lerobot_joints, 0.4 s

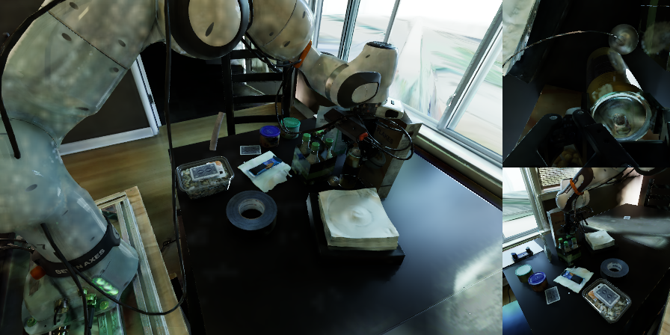R joints 6 51 -12 -78 11 133 -2, 761 -37 126, 10 -2 -99, 9 100 -1, 53. Camera 152 -407 626, 38 66 -65, 86 -51 -1
{"j1.pos": 6.1, "j2.pos": 51.5, "j3.pos": -11.8, "j4.pos": -77.8, "j5.pos": 11.0, "j6.pos": 133.4, "j7.pos": -1.9, "grip.pos": 61}

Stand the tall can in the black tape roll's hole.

{"j1.pos": 6.6, "j2.pos": 43.6, "j3.pos": -12.6, "j4.pos": -77.9, "j5.pos": 10.1, "j6.pos": 125.7, "j7.pos": -1.6, "grip.pos": 16}
